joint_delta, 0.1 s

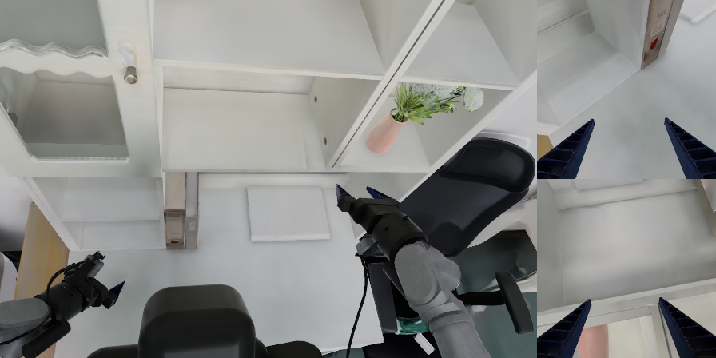R joints -60 -148 59 -122 24 -19 -110, 403 -424 500, 82 9 -56, 0 99 15, 87. L joints -55 94 -93 -137 -20 25 -3, 330 183 145, 59 -49 -64, -65 -76 -1, 89. Camera 3 3 1257, 48 -24 -84, -12 -97 21

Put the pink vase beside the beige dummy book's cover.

R602458391571501484562501 L500500500500500500500499
